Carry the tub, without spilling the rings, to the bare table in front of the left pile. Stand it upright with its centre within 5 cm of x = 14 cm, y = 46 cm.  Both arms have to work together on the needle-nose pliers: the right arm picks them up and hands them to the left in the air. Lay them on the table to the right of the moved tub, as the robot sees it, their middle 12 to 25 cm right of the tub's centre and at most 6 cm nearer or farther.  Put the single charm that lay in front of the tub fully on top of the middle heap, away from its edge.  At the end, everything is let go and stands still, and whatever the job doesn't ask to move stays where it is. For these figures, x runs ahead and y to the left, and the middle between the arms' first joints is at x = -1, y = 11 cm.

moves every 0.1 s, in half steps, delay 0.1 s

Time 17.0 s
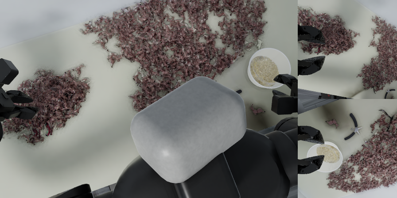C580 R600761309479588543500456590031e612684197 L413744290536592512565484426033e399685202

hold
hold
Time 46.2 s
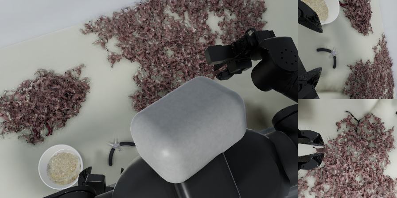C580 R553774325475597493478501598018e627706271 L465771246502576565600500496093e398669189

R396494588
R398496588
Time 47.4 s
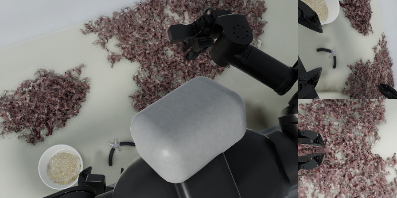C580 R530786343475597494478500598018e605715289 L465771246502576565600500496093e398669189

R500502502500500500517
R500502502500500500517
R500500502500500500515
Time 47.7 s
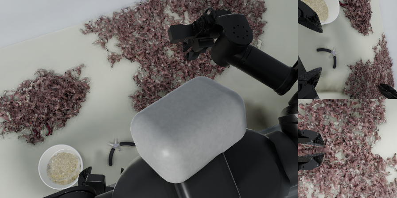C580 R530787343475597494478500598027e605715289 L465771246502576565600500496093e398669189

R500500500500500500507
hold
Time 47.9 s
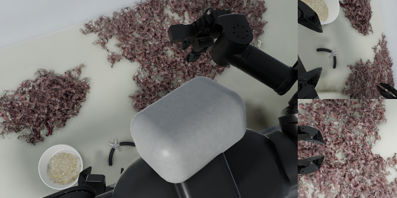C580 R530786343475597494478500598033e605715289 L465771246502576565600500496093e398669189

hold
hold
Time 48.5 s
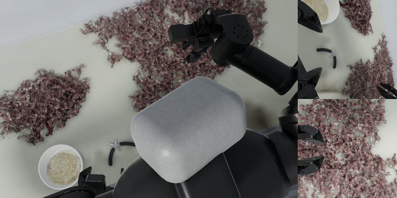C580 R531784343475597493478501597034e606714290 L465771246502576565600500496093e398669189

R522422509502500500518
R520418511502500502540
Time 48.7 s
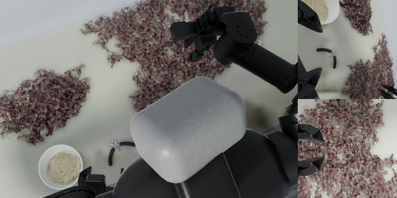C580 R533777343475597493477501597046e608712291 L465771246502576565600500496093e398669189

R518426511502500502537
R513450508502500500536
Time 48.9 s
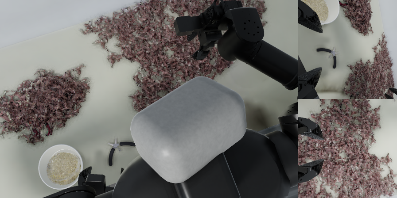C580 R535770344475597493477501597070e610710292 L465771246502576565600500496093e398669189

R507468507502500500521e519472521
R505484503500500500510e515478516
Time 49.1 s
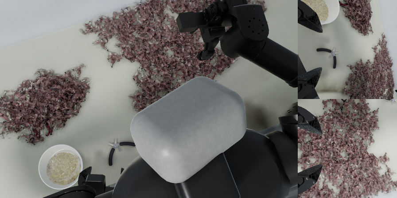C580 R535767344475596493478501597089e612708294 L465771246502576565600500496093e398669189

R505492503
hold
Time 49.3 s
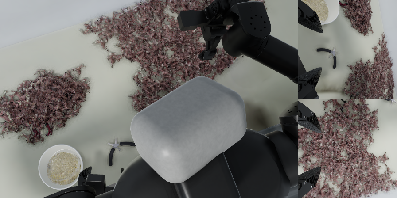C580 R536766345475597494477500597092e613707295 L465771246502576565600500496093e398669189

hold
hold
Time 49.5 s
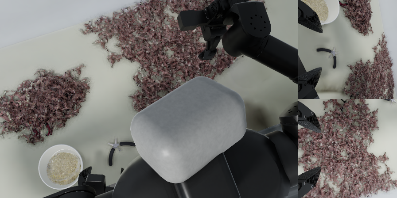C580 R536766345475597494477500597092e613707295 L465771246502576565600500496093e398669189

hold
hold
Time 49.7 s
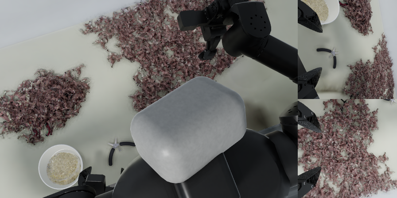C580 R536766345475597494477500597092e613707295 L465771246502576565600500496093e398669189

hold
hold
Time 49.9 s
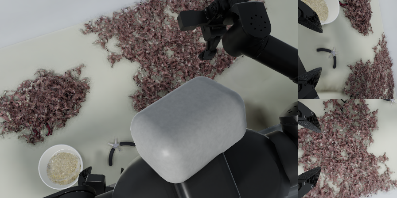C580 R536766344475597494477500597092e613706295 L465771246502576565600500496093e398669189

hold
hold
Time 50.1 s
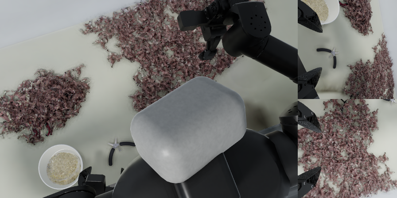C580 R536766344475597494477500597092e613706295 L465771246502576565600500496093e398669189

hold
hold
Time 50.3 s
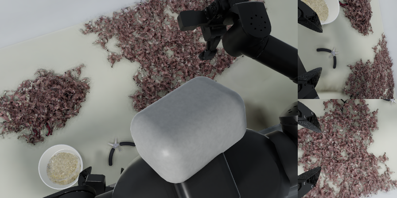C580 R536766344475597494477500597092e613706295 L465771246502576565600500496093e398669189

hold
hold
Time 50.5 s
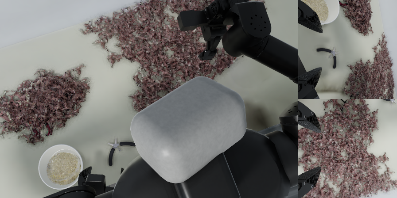C580 R536766344475597494477500597092e613706295 L465771246502576565600500496093e398669189

done
